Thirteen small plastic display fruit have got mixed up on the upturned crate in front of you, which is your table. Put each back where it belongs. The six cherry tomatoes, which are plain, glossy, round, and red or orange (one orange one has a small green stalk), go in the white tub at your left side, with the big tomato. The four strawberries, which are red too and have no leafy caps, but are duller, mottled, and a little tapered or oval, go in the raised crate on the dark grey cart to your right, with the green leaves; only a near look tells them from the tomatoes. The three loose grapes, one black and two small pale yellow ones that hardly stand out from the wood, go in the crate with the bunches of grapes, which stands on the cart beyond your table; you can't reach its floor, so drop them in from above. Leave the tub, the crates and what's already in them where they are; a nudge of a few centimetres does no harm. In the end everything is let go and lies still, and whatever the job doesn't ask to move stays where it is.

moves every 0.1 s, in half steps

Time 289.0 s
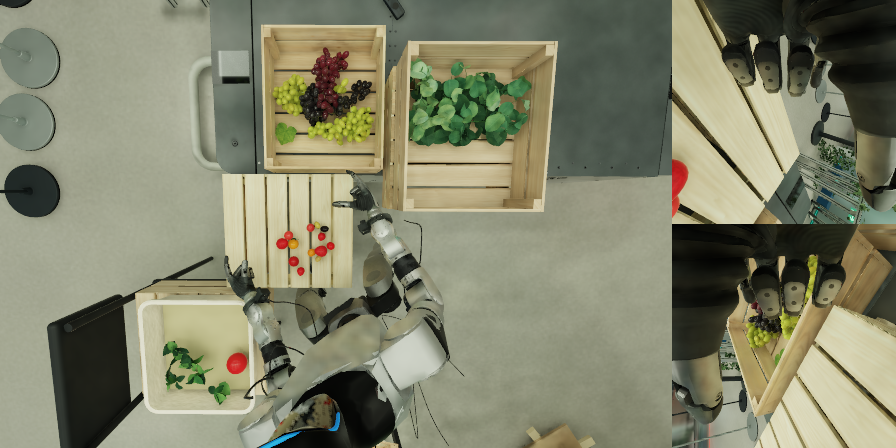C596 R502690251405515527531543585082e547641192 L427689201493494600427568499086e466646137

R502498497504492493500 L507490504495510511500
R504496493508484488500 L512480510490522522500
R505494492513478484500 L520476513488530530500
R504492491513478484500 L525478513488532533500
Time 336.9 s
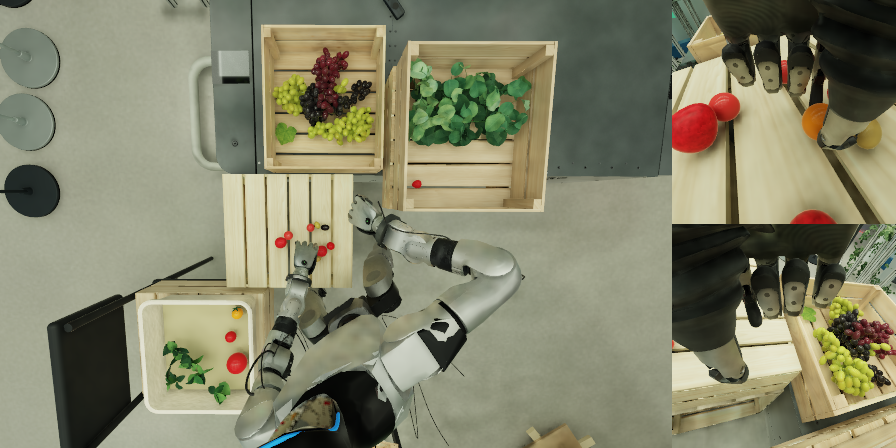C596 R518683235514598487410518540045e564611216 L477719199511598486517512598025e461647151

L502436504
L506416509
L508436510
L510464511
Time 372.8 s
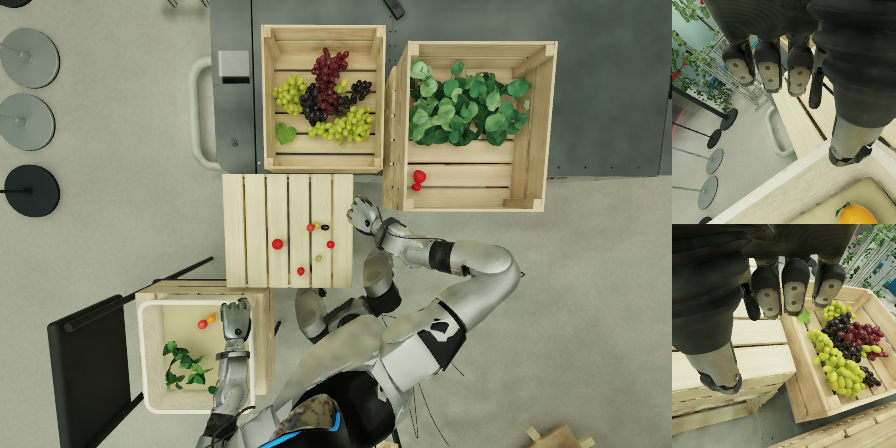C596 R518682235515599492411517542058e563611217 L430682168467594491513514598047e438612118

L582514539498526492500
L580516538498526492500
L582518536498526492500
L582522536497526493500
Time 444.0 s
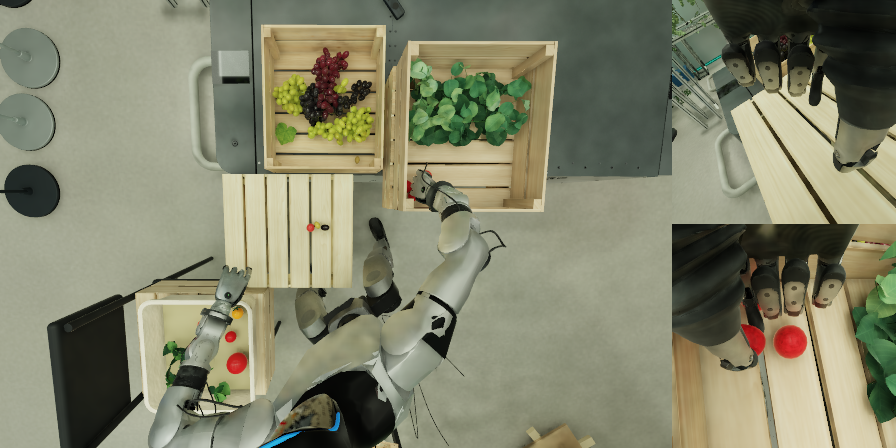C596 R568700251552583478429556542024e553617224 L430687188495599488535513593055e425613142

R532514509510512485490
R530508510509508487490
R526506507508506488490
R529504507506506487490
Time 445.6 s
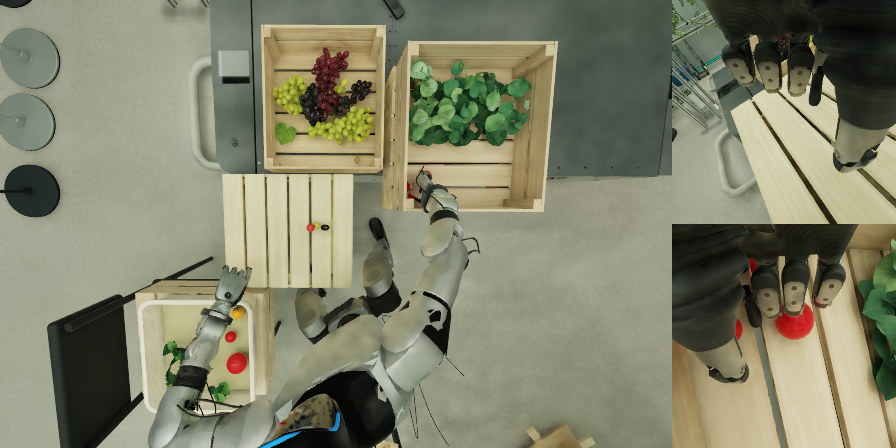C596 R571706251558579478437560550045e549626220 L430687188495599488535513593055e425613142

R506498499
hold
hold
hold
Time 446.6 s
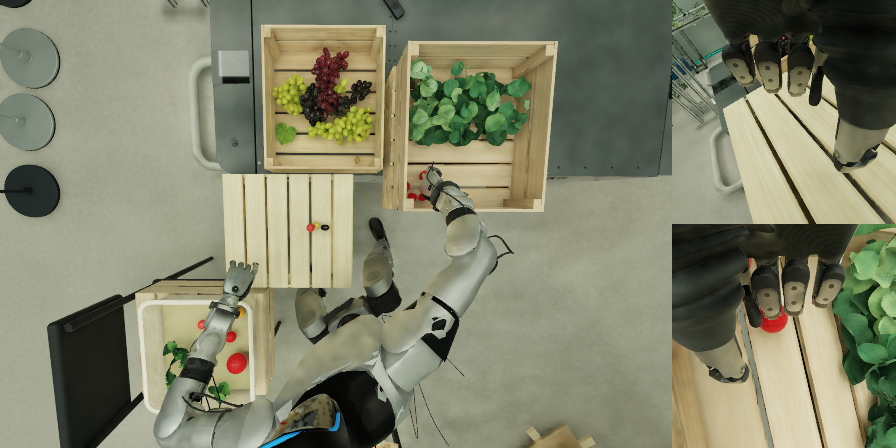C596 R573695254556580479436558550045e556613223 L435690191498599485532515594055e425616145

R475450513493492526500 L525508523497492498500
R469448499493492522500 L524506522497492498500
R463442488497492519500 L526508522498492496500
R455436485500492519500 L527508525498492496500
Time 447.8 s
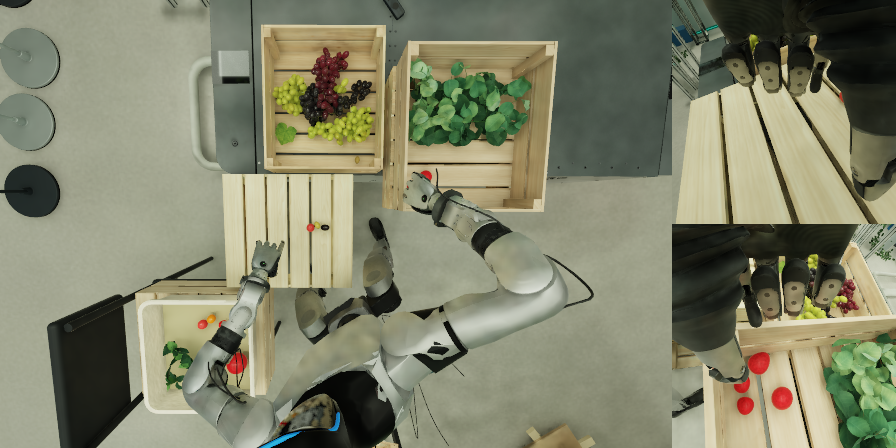C596 R551670247534593484417538542045e561587219 L454697202509597476519522596079e432629155

R414506475501492517500 L538512529495488497500
R414516478500492514500 L541512529493488496500
R415522476500492514500 L541512529492486497500
R417528477500492514500 L541512529492486497500
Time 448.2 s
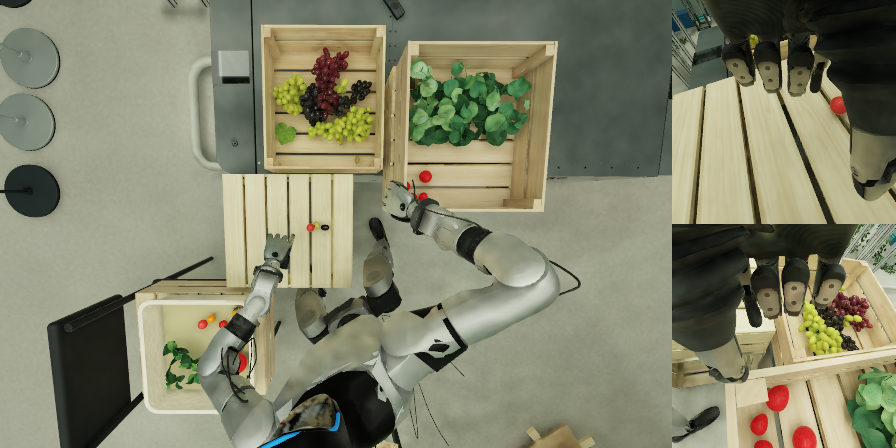C596 R538674242528595485414532539045e561590220 L462699207514595472513527595079e437634161

R420530480502492516500 L541512529494486498500
R445518489503492509500 L523506520497492498500
R453514489502494508500 L522504517498492499500
R452516486502494508500 L524504518497492498500
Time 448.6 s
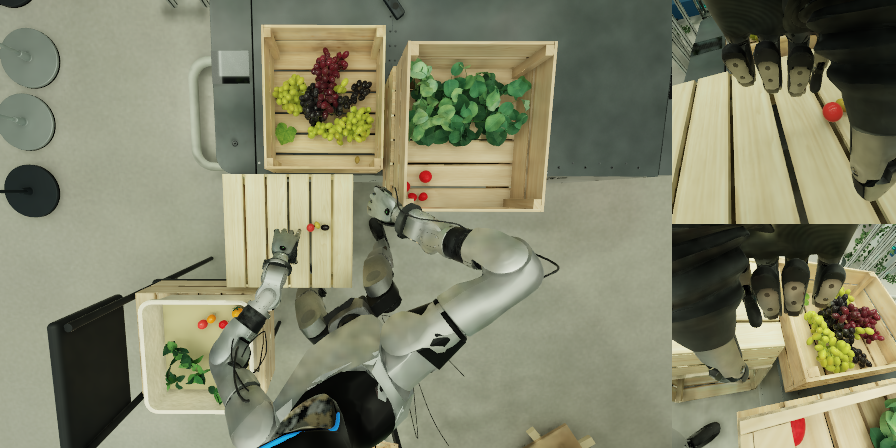C596 R531677240524596486412528538045e560596222 L466701209516594470508529595079e441636164

R445518481501494510500 L530504520497492498500
R463510488502494508500 L517502511
R469504489501494506500 L514500511498496499500
R468504487501494506500 L518498512
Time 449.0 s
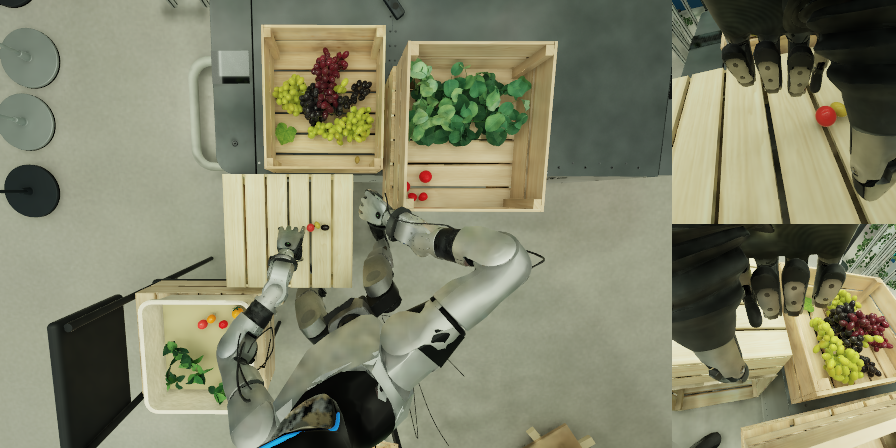C596 R525681238522597487410525536045e559600224 L470702211518593468504532595079e444638166

R465504484500496507500 L520498513498498499500
R467502488502496508500 L517498511
R470502488500496507500 L515498510500498500500
R470502488500494507500 L515498510
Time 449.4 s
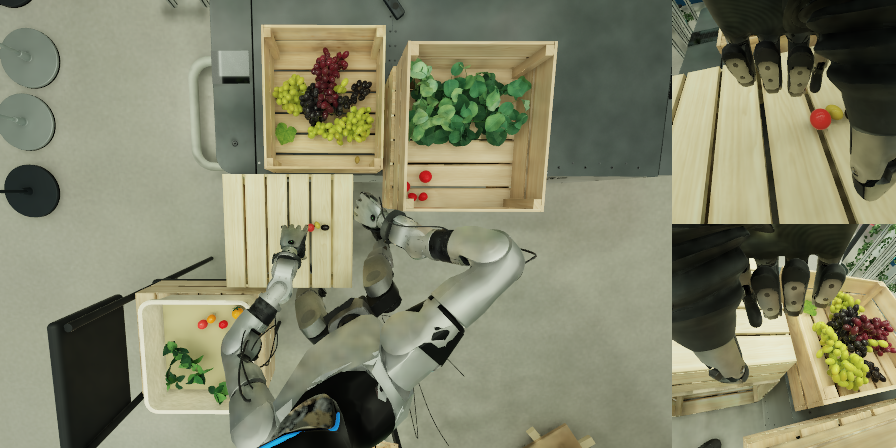C596 R522682237520597487410523536045e558603224 L473703212519592467503533594079e446639168

R470502488500494507500 L515498510499498497500
R470502488500494507500 L515498510
R476500489501496506500 L512496508
R481496493 L509496508
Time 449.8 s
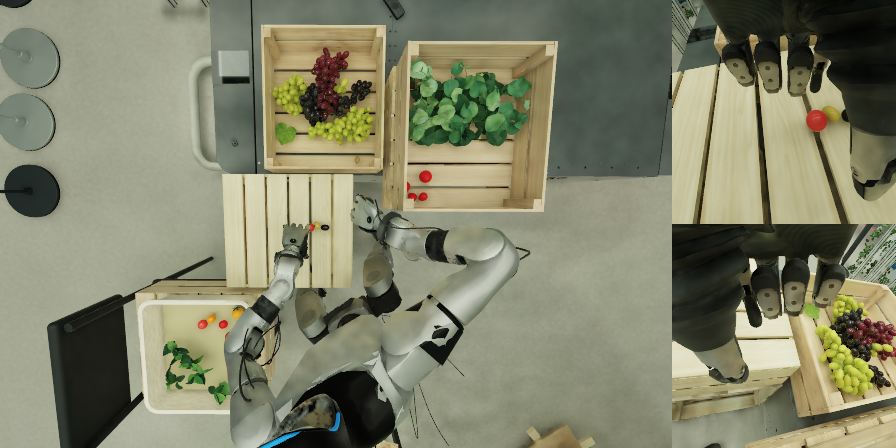C596 R520683236519597488409522535045e558605224 L474703213520592466502534594079e448639169

R483494494 L507494507
R484496492498496506500 L507494507
R483496494498496506500 L507494507
R483496494498496506500 L510494507
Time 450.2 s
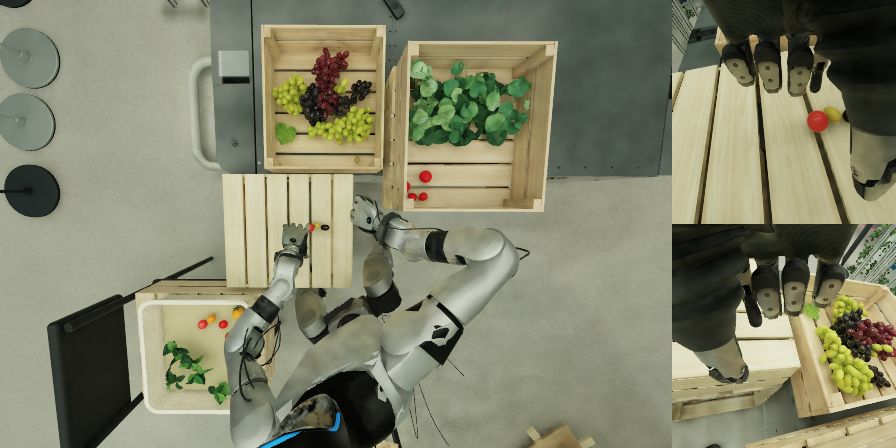C596 R520683236519597488409522535045e558605224 L474703213520592467501534594079e448639169

R486496496 L508496505
R491496496 L505498503
R494498498 L503498502
hold
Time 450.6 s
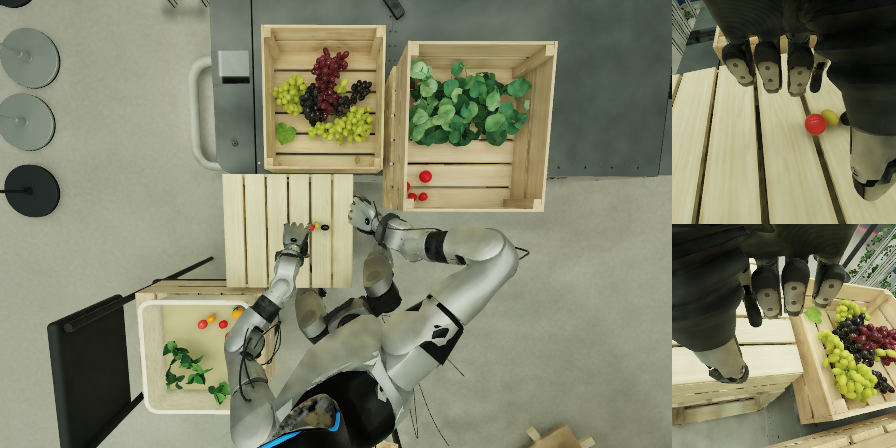C596 R518682235517598488408521534045e558605224 L474703213520592467502533594079e448639169

hold
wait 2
L503514502
L506530502
L503546502
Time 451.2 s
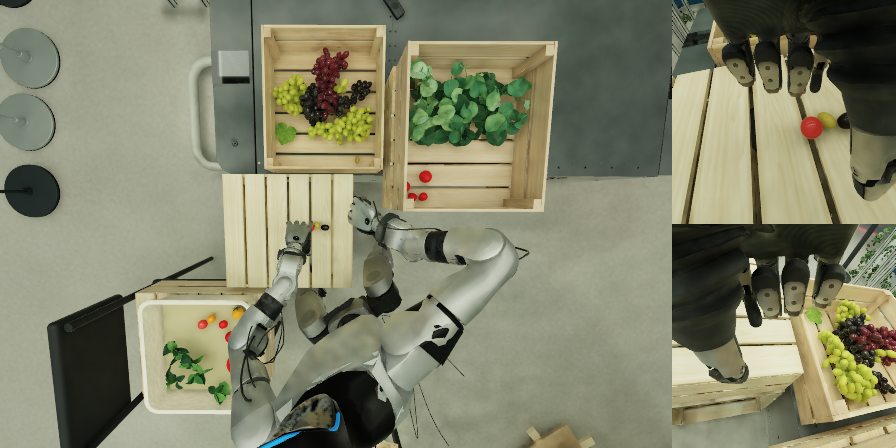C596 R518682235517598488408520534045e558605224 L476705215521593468503532595079e451640170

L498554496
L495552492
L490548489
L490538489
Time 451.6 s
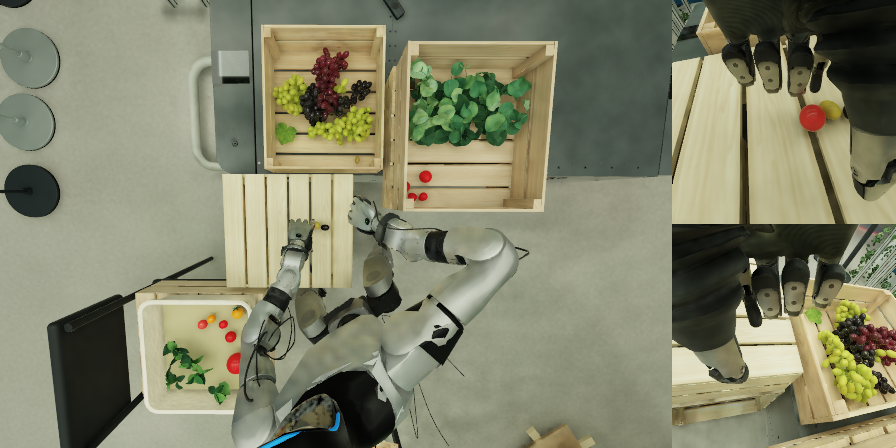C596 R518682235517598488408520534045e558605224 L477712216521593468503532595079e457641173

L491532487
L492522490
L494516491
L492510483
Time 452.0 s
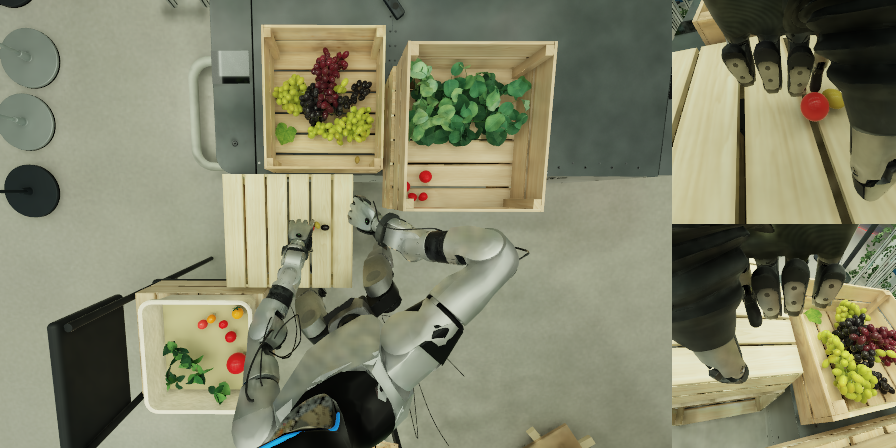C596 R518682235517598488408520534045e558605224 L476715215521592468502532595079e460641174

L490506475
L491504466
L492502464
L495502463
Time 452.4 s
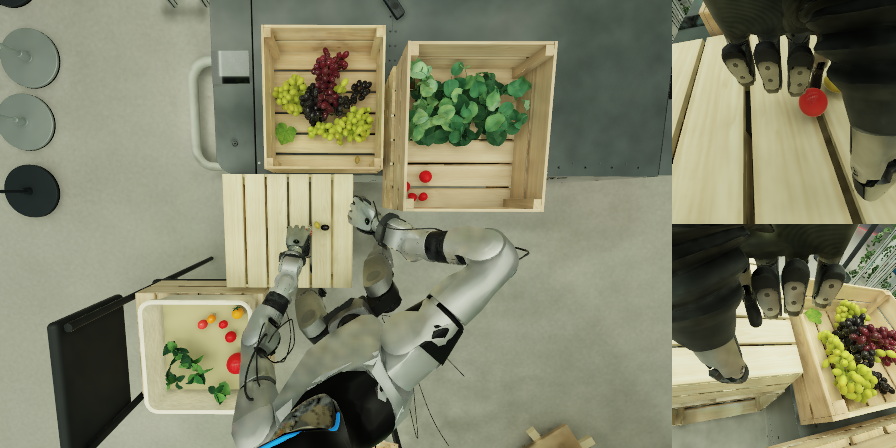C596 R518682235517598488408520534045e558605224 L474716210521592468502533594079e456642170

L495502463
L495502463
L496502466
L493502470
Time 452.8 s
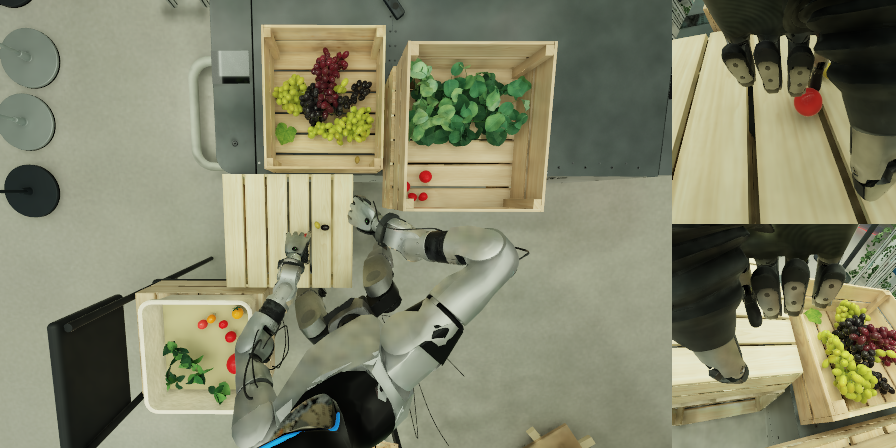C596 R518682235517598488408520534045e558605224 L473715205521592468502532595079e452643165

L495504471
L496504476
L497504482
L499474490502504504500
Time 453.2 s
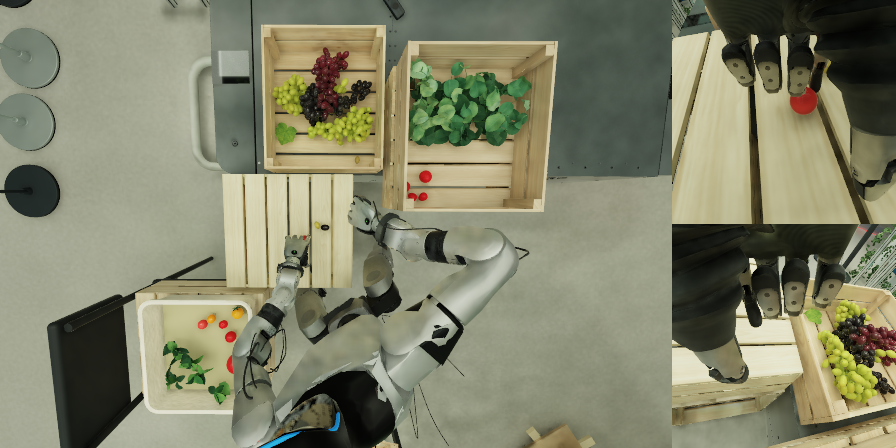C596 R518682235517598488408520534045e558605224 L472715203521592468502532595079e450642162

L500446493505506503500
L508436503514512504500
L517440514519516503500
L516462522521518504468
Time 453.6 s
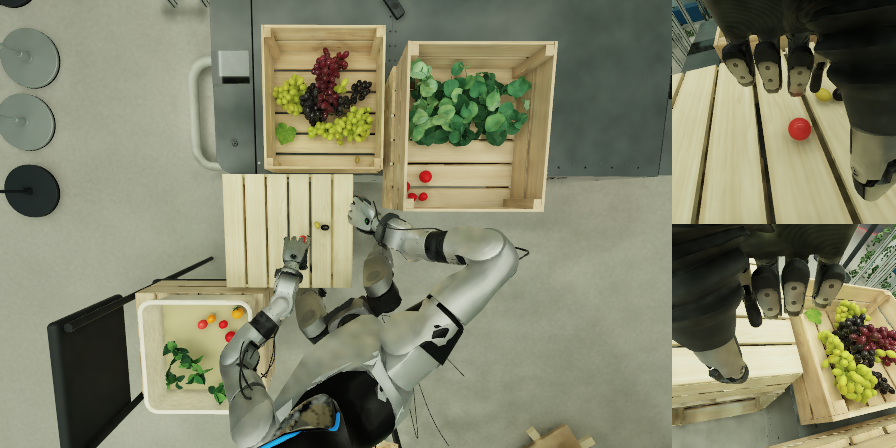C596 R518682235517598488408520534045e558605224 L473704204517595475508524597071e445640160

L513480525518516505468
L510494521516512505487
L510500518511510505500
L506504513507506504500
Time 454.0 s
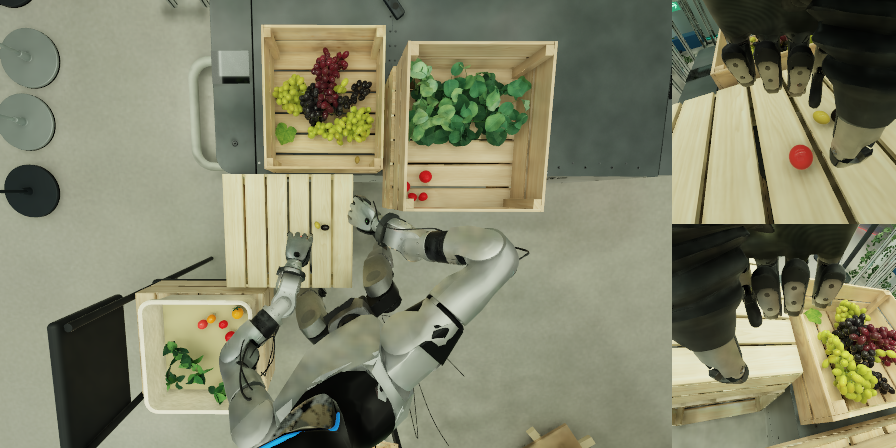C596 R518682235517598488408520534045e558605224 L475702209514598483514515598049e445640161

L502506511505506503500
L503508509503504502500
L503508509503506502500
L502506511503504502500
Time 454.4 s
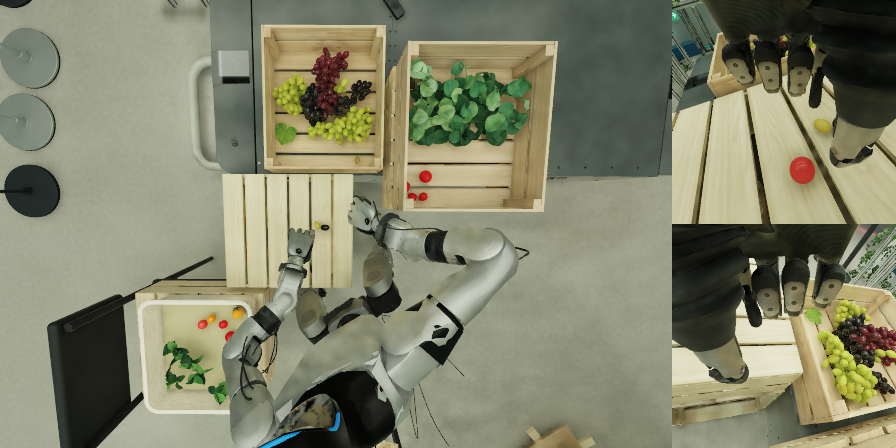C596 R518682235517598488408520534045e558605224 L476702212513598486516512598049e446640163

L501506506
L500506500
L498504496
L498504496
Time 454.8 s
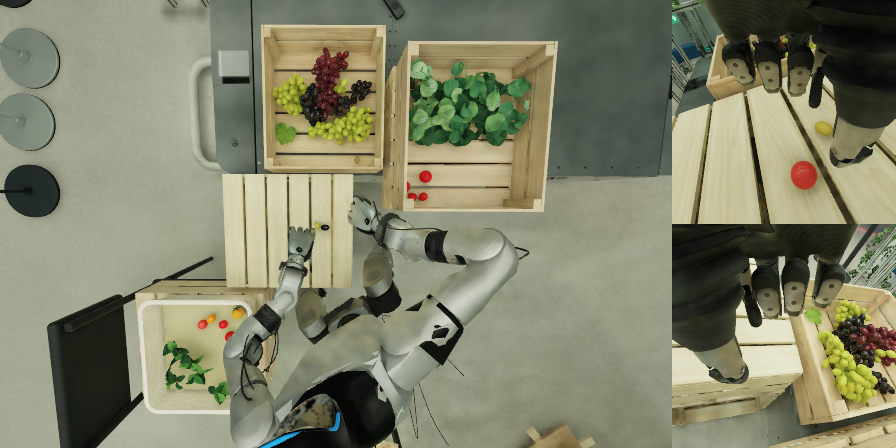C596 R518682235517598488408520534045e558605224 L476703213512598486517511598049e447640164

L498504496
L498504496
L498504496
L499502497
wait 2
L482520495
L462538492
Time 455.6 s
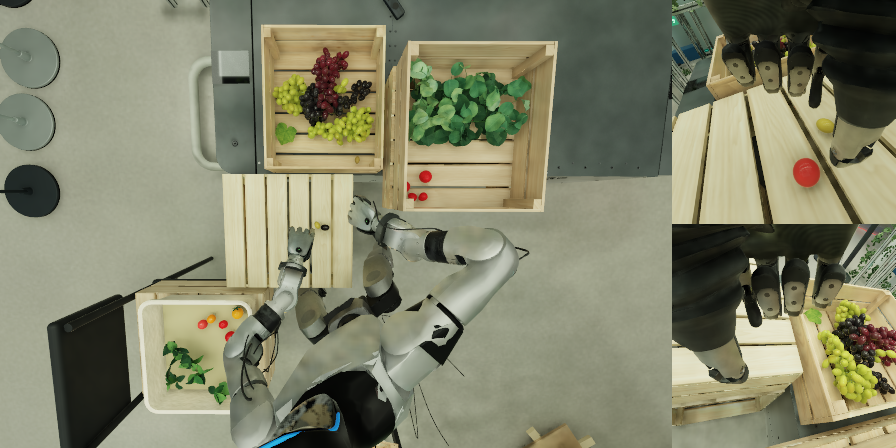C596 R518682235517598488408520534045e558605224 L475705212511598487518511598049e447641164

L459552490
L464556493
L479554496
L488550497
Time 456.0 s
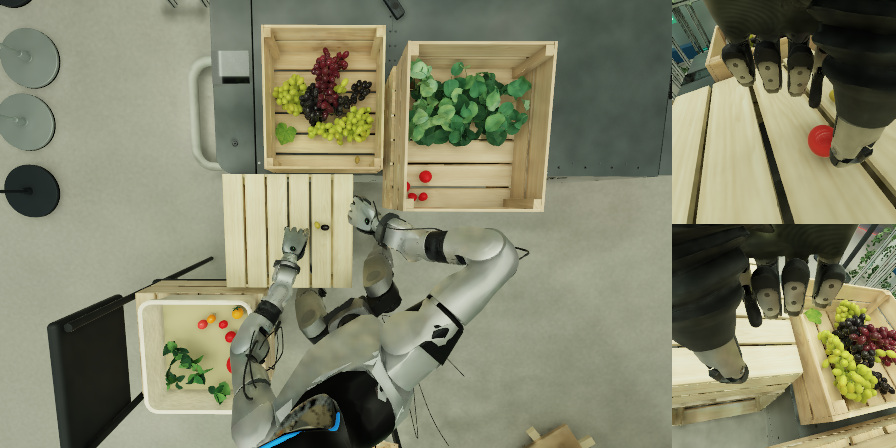C596 R518682235517598488408520534045e558605224 L470714211511599487519511598049e451642165

L491538496
L493530496
L493522496
L495516497
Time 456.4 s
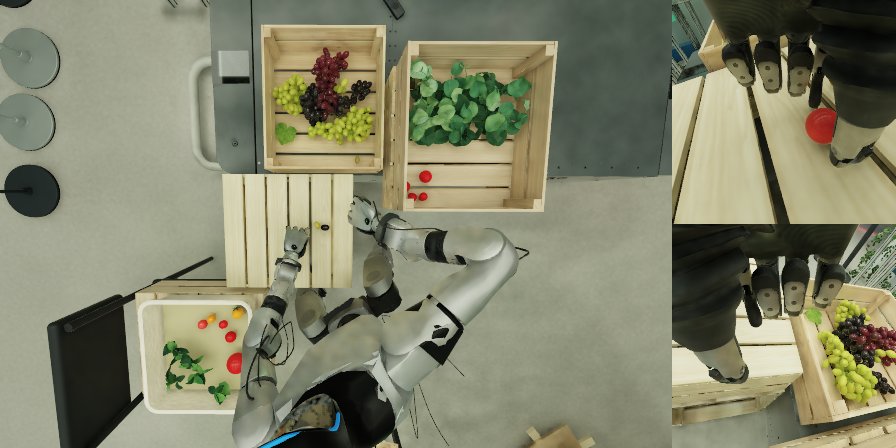C596 R518682235517598488408520534045e558605224 L470718212512598487518511598049e457643168

L495512497500498500484
L497508498500498500484
L495504497500498500462
L497502498500498500468
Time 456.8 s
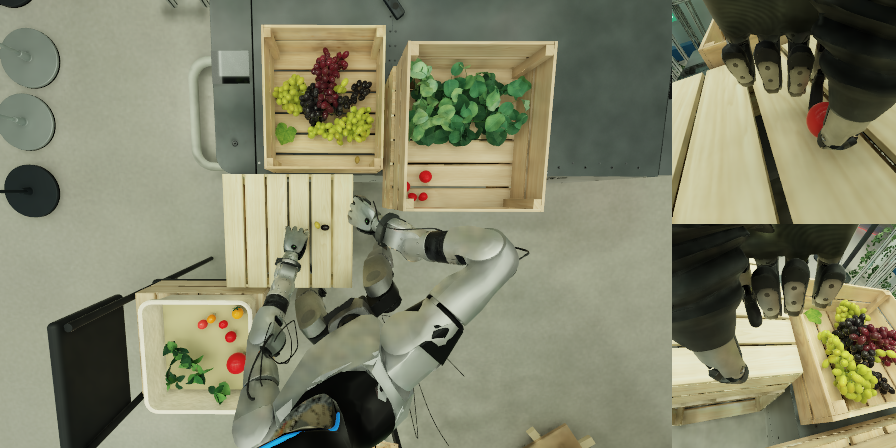C596 R518682235517598488408520534045e558605224 L470720211511599487518511598025e459643169

L500500500498500499478
L498502499497498501478
L499502497498498499478
L498484499
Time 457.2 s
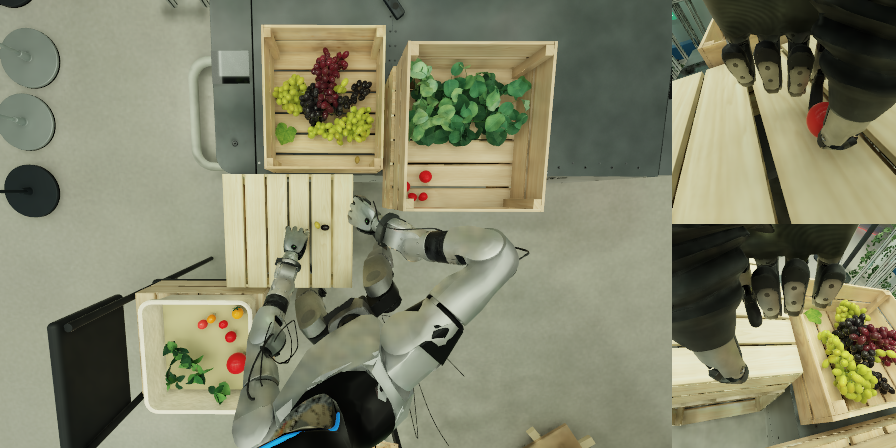C596 R518682235517598488408520534045e558605224 L469720211512598487518511598025e458643169

L498466499
L508436503
L523416508502504497490
L521436509
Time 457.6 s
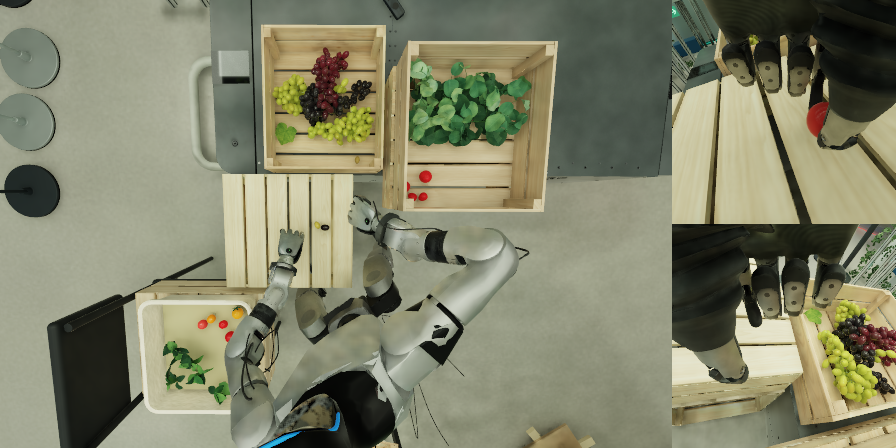C596 R518682235517598488408520534045e558605224 L467712210511598485516514598025e447641164

L520464510505504496490
L510488507
L501494506
L501496506
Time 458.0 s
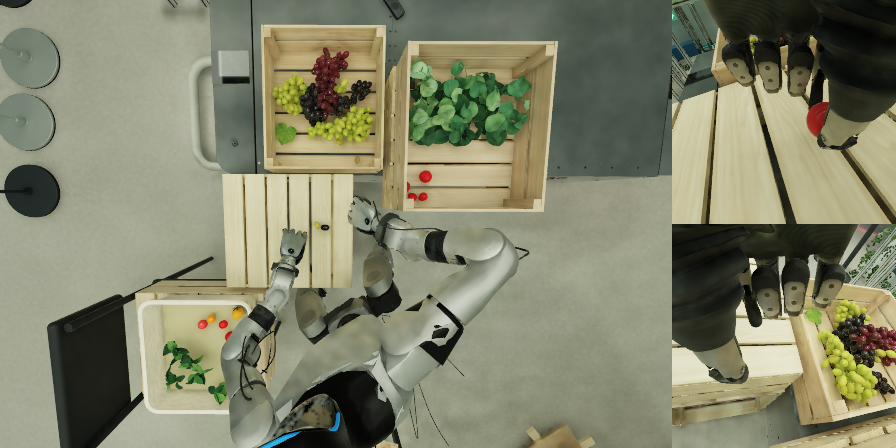C596 R518682235517598488408520534045e558605224 L470708210512598486518512598025e446640163

L500496504
L500496504
L500496504
L498498503
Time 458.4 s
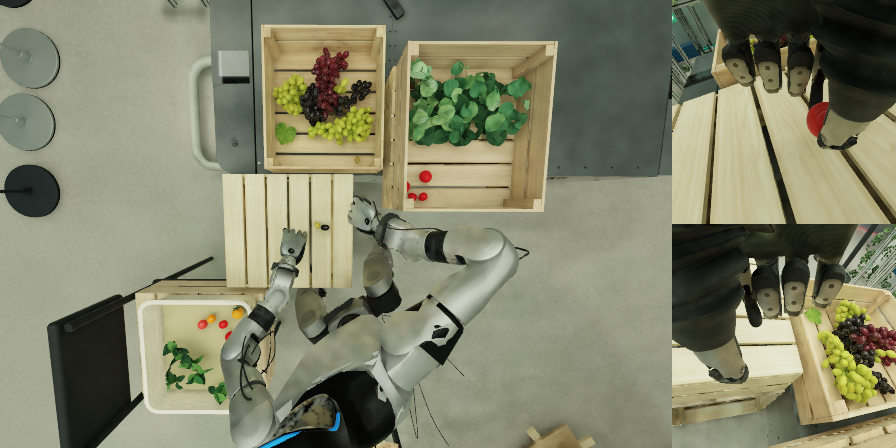C596 R518682235517598488408520534045e558605224 L470708211512598486518511598025e445640163

hold
hold
hold
L475492487500496500490
L451484473500494500490
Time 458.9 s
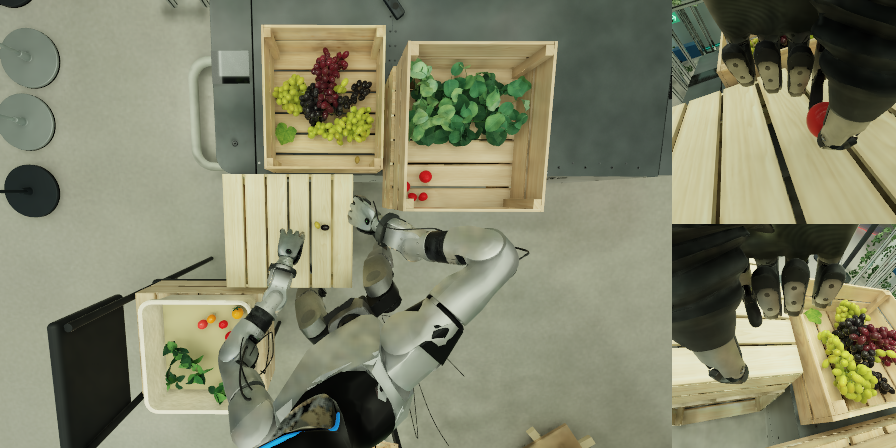C596 R518682235517598488408520534045e558605224 L466707209511598486516512598025e443639161

L442474465500492500490
L452470464501492498490
L453466462499492497490
L452464464499490497490
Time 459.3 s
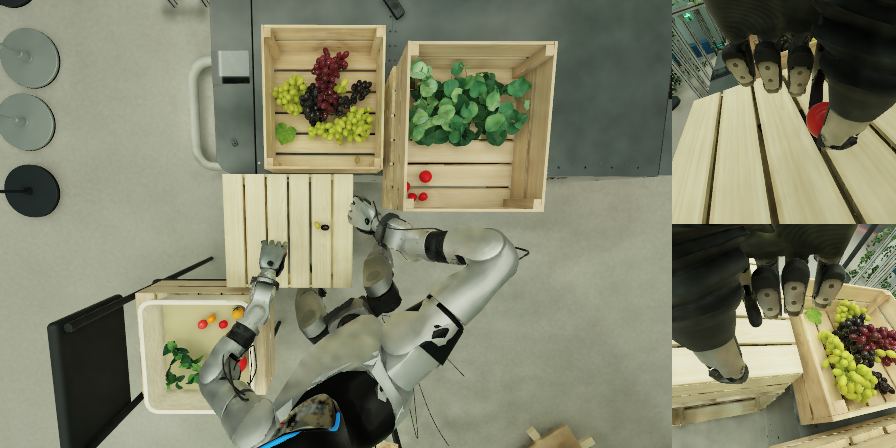C596 R518682235517598488408520534045e558605224 L456703203510599487512512599025e436634155

L453462462499490497490
L456462462501490498490
L453462462501492498490
L454462461501492498490
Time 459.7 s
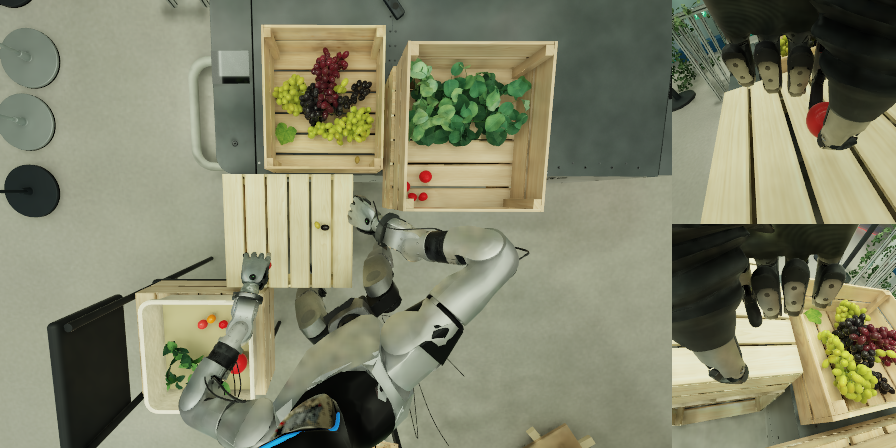C596 R518682235517598488408520534045e558605224 L444695195509599487506513599025e430625146

L453462458500490500490
L453462455500490500490
L454464456500490500490
L451466454499488502490
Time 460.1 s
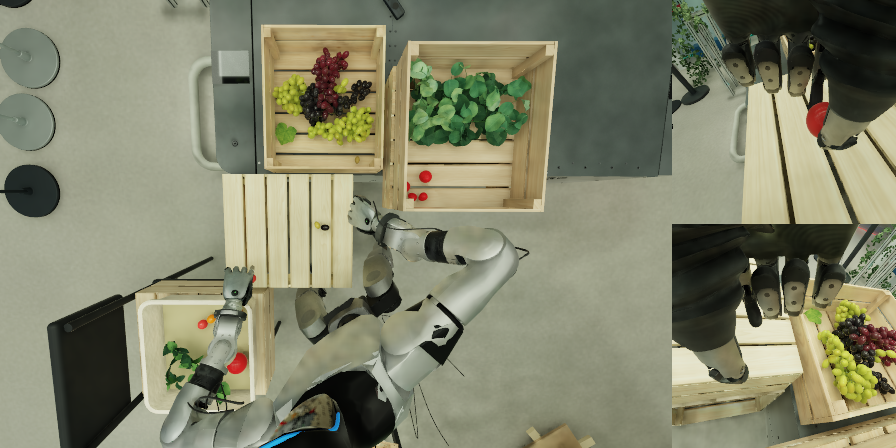C596 R518682235517598488408520534045e558605224 L435688187508599487500513599025e427616139

L452470452499488502490
L450472449498488503490
L449478446498486503490
L449482443498486503490
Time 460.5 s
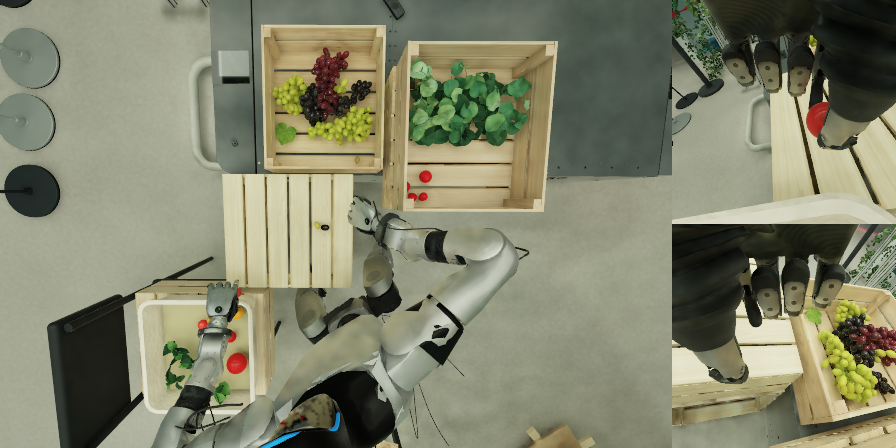C596 R518682235517598488408520534045e558605224 L427684179506599486494514599025e426608135

L448486440497484505490
L442490434496484507490
L443498433496484509490
L442504427495482508490
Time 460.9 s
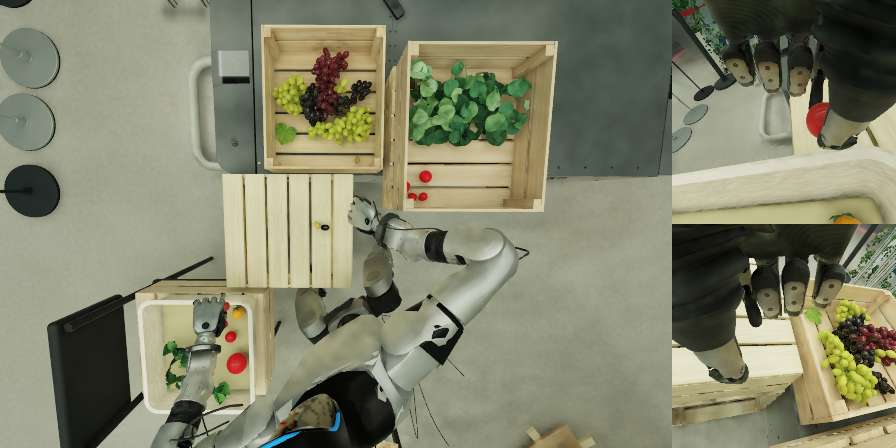C596 R518682235517598488408520534045e558605224 L418682170504599486486514598025e427603132

L444510424493482510490
L443514418492482512490
L446520418492482512490
L449526417491480511490
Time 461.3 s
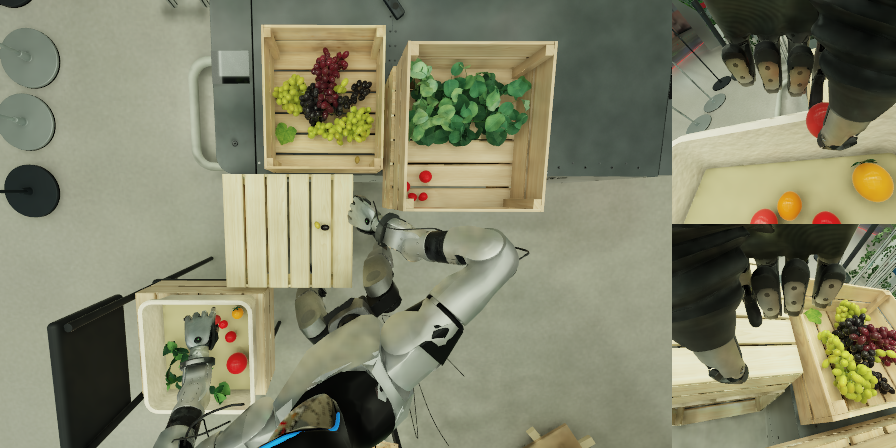C596 R518682235517598488408520534045e558605224 L410685158500599485476515596025e428604131

L455532419491480511490
L456534417490480512490
L459540416490480515490
L460542415489478517490
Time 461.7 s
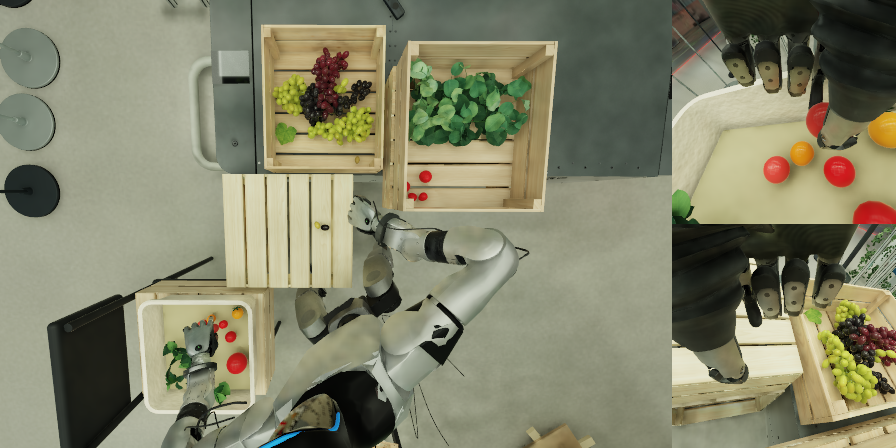C596 R518682235517598488408520534045e558605224 L405693147498598482465516592025e429611130

L463540417486480517490
L468534424487482516490
L474528433489486514490
L479522441489488514490
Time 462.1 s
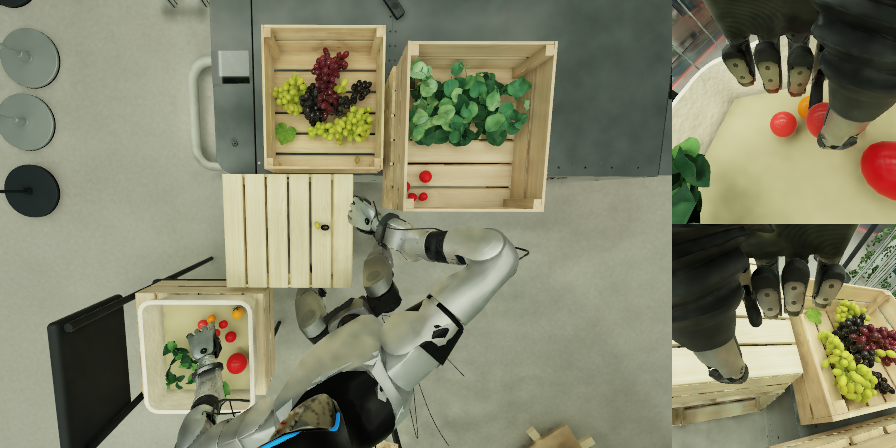C596 R518682235517598488408520534045e558605224 L402700140493598479456516589025e432620130

L483516446490488512490
L484512451491490511490
L485508457491492511490
L487506461490494508490
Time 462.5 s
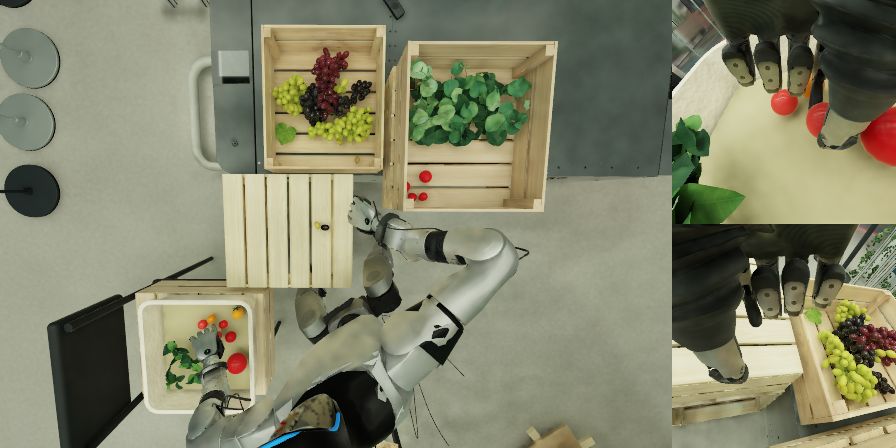C596 R518682235517598488408520534045e558605224 L402704136491597477452516586025e434624131

L489504462490494508490
L489504462491492506490
L491502463493494507490
L489500465493494507490
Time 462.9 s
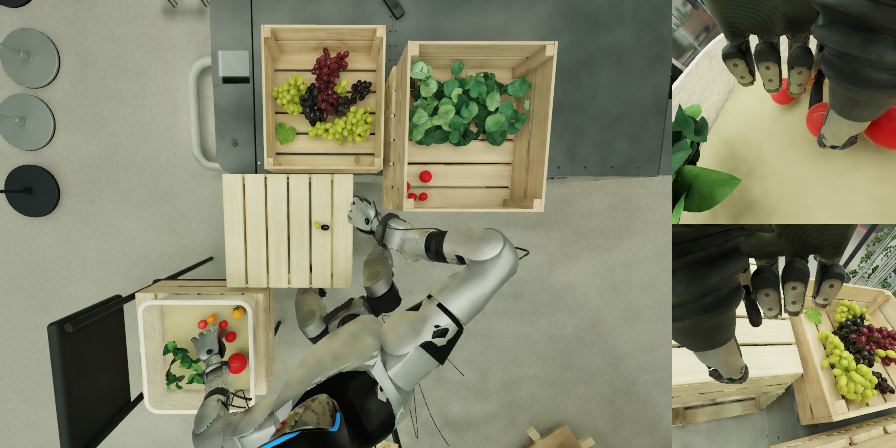C596 R518682235517598488408520534045e558605224 L402706134489596475449516585025e436627131

L489498469494496506490
L490496472492496505527
L491494473493498503527
L493494474493498503520
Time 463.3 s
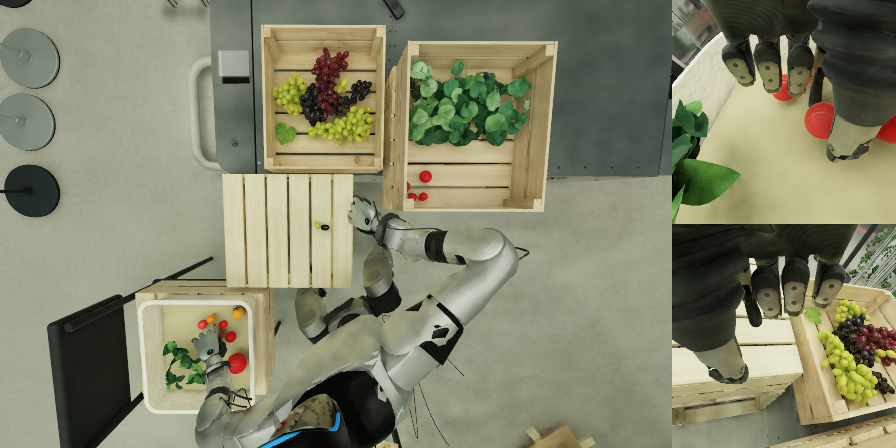C596 R518682235517598488408520534045e558605224 L401706134489596475449516584044e436628131

L491494473493498503505
L491492473492498505500
L494494480493498503500
L499498487
